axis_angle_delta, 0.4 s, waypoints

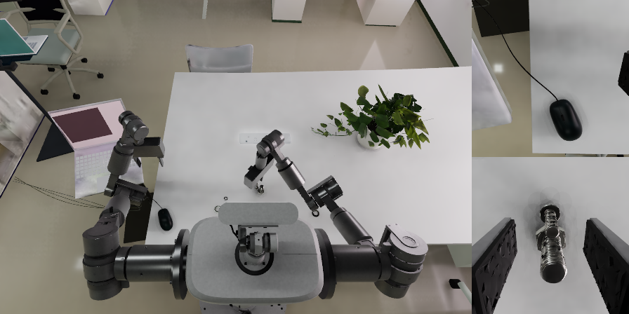R 443 -63 80, 3 0 -100, 76 -65 2, 41. L 474 429 209, 0 1 -100, 3 -100 -1, 94. Camera -126 45 1249, 52 0 -85, 0 -100 0

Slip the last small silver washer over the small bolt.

right position: -0.6 1.6 1.4; rotation: 0.54 0.17 0.82 0.8; gripper: 4.1
left position: 0.0 0.0 0.0
